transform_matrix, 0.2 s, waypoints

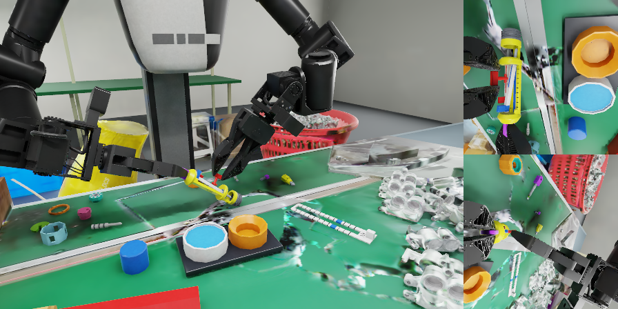R 267 -82 113, -6 92 -39, 93 19 31, 6. L 264 10 91, -14 -58 -80, -4 -81 59, 21. Camera 835 -222 366, -85 39 -34, 42 91 -2
right matrix: -0.358 0.932 -0.057 0.267 0.345 0.188 0.920 -0.082 0.868 0.309 -0.389 0.113; gripper: 0.006
left matrix: 0.989 -0.040 -0.140 0.264 -0.115 -0.805 -0.582 0.010 -0.090 0.592 -0.801 0.091; gripper: 0.021

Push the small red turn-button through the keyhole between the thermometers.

right matrix: -0.357 0.932 -0.056 0.268 0.345 0.188 0.920 -0.082 0.868 0.309 -0.389 0.112; gripper: 0.000
left matrix: 0.989 -0.030 -0.143 0.265 -0.108 -0.809 -0.578 0.005 -0.098 0.588 -0.803 0.087; gripper: 0.006
